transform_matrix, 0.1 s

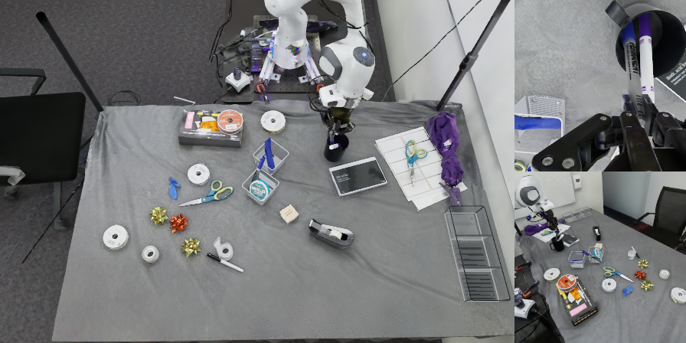R 455 121 179, 14 -12 -98, 61 79 -1, 14. Camera 1221 -157 1392, -45 1 -89, 1 100 0
matrix: -0.779 0.611 0.139 0.455 0.599 0.791 -0.119 0.121 -0.182 -0.010 -0.983 0.179; gripper: 0.014

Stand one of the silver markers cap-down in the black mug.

matrix: -0.769 0.622 0.150 0.461 0.610 0.783 -0.119 0.123 -0.192 0.000 -0.981 0.173; gripper: 0.000
